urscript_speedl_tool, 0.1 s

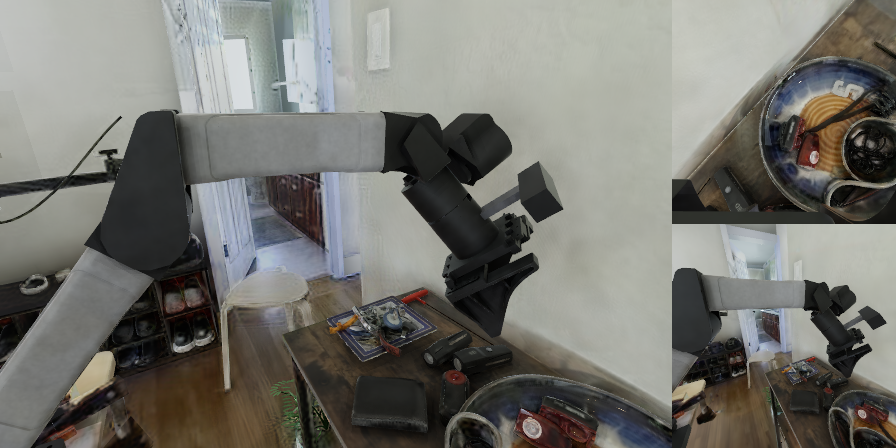R 178 265 384, 61 77 -18, -39 10 -92, 54. Camera 438, -2 33 94, 100 6 0

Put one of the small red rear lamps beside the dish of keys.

speedl(in_tool([-0.027, 0.008, 0.060, -0.03, -0.08, 0.00]), a=5)
rq_move(69)
